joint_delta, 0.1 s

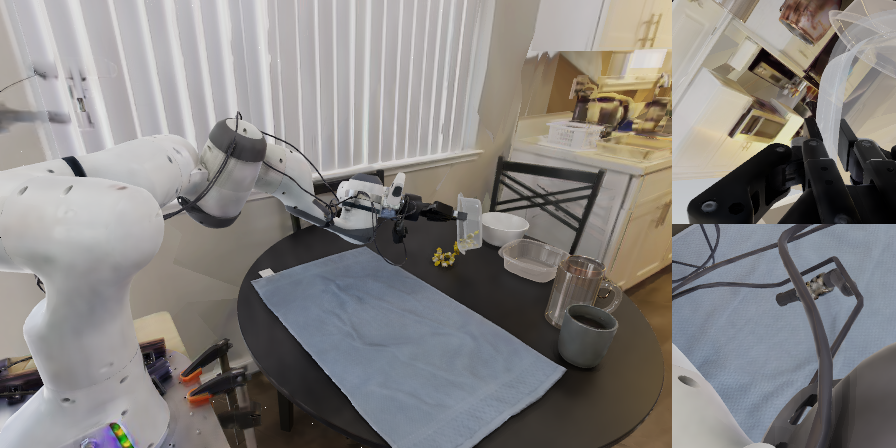R joints 48 89 -62 -58 -32 138 81, 873 99 186, 69 -71 -12, 53 61 -58, 17. Camera 51 -501 582, 51 76 -40, 83 -56 1

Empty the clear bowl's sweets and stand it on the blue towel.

R524525476492482463524484
